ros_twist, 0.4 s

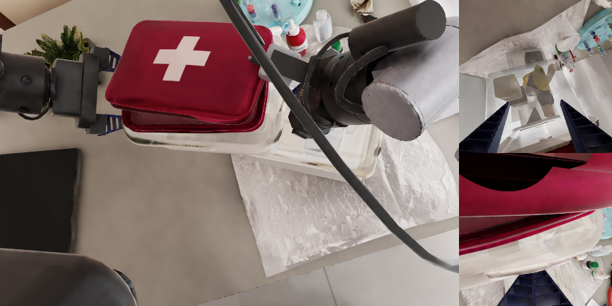R 404 -101 220, 24 65 -72, 95 -32 3, 0. L 418 145 223, 13 -70 -70, 97 -4 23, 75. Camera 150 -203 867, 24 27 -93, 6 -96 -27

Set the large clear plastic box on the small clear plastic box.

right_twist: {linear: {x: -0.020, y: -0.201, z: -0.001}, angular: {x: 0.03, y: 0.00, z: -0.30}}
right_gripper: {position: 0.000}
left_twist: {linear: {x: 0.024, y: -0.205, z: 0.002}, angular: {x: 0.00, y: -0.01, z: -0.20}}
left_gripper: {position: 0.076}
